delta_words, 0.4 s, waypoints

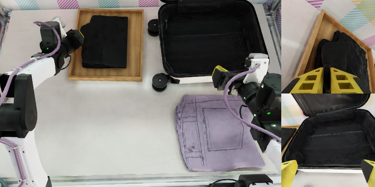R 278 674 368, -18 37 91, 98 16 13, 93. L -249 806 583, 22 56 80, 80 -57 17, 9. Camera 870, -1 92 39, 100 1 0

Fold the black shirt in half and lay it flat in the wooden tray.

R right 0 L right 2 down 1 near 1 tipnear 1 close 9
